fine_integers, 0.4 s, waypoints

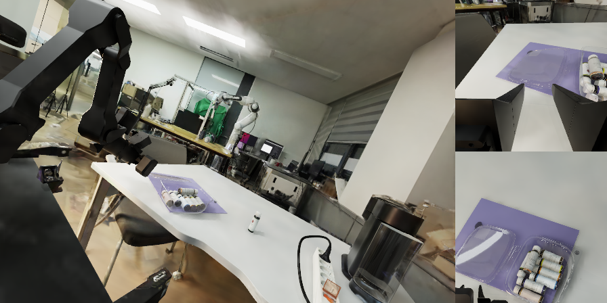R 401 176 76, 90 11 -41, 12 -99 -1, 37. Camera -10 -404 305, 83 55 -9, 54 -75 39
40138,17646,7650,-25806,-1431,-16587,3688

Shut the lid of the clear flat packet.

40606,17430,5311,-25833,-1403,-16668,1875
